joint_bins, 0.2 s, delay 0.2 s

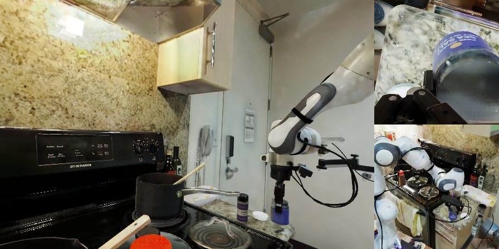R joints -14 -2 -28 -141 1 139 -41, 357 -313 76, 1 2 -100, 0 100 2, 65. Camera 343 525 360, 46 -89 3, -89 -46 5

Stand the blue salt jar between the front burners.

128 128 128 127 127 129 128 74
